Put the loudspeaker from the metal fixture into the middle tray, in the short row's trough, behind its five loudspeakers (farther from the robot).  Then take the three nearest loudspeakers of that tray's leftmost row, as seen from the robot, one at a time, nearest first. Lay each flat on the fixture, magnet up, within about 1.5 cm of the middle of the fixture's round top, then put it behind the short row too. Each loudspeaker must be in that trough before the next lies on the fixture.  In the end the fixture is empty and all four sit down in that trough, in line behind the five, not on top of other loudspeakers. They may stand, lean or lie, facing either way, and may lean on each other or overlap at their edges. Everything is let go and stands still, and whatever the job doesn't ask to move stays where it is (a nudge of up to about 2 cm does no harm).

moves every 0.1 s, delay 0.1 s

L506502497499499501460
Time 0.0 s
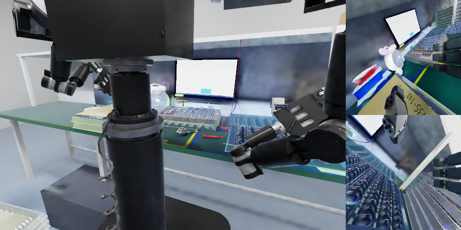C516 R618534403535535587407500538114e583535325 L414534507534535588593501464114e361519457

R498499501 L512505491497499501460
R498499501 L527508483493496502482e502504494
L539511476490494504473e506505493
R498500501 L550514470489494505505
R498500501 L556516467487493505500
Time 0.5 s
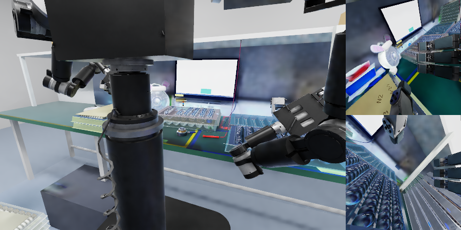C516 R618534404535535587407500538114e583535325 L427538500524547585596503472049e365521456

L558515466487492505500
L558514466487492505500
L559514466487492505500
L559515466487492506500
L557515467487492506500
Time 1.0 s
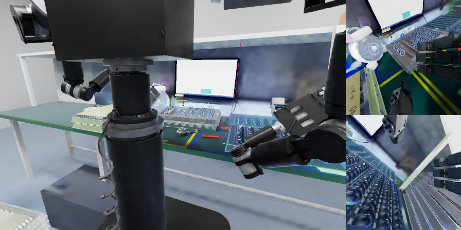C516 R618534403535535587407500538114e583535325 L456547483504569573599508487048e387525450

L558514466487491506500
L558515465487491506500
L558515465487492505500
L555516466487493505500
L553517468488493505500
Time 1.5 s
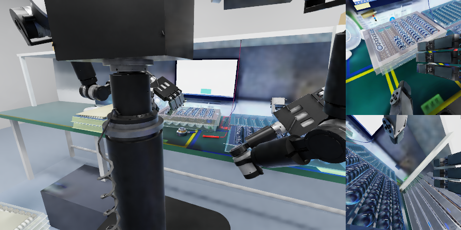C516 R618534403535535587407500538114e583535325 L487556467485584552599517501048e410524442

L545520472490494505500
L538523475491495504500
L526518483494497502500
L517511488496498501500
L508505493
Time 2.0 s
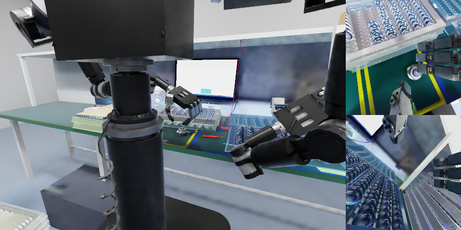C516 R618534403535535587407500538114e583535325 L505566457475589537597524508048e423519436

L502501496
L501500497
L501499497
L501499496
L501500496
hold
